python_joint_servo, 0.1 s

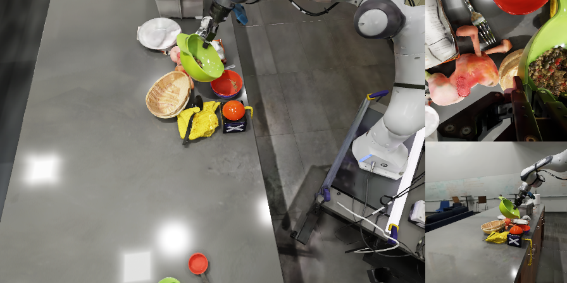R joints -22 38 25 -77 17 119 -39, 764 56 197, 15 48 -86, -51 79 35, 5. Camera 281 767 1033, 24 -38 -89, -85 -53 0
arm.servo_j([-0.382, 0.667, 0.436, -1.336, 0.290, 2.082, -0.677])
arm.gripper.move(0.005)

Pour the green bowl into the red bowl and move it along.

arm.servo_j([-0.391, 0.678, 0.446, -1.324, 0.296, 2.084, -0.691])
arm.gripper.move(0.000)
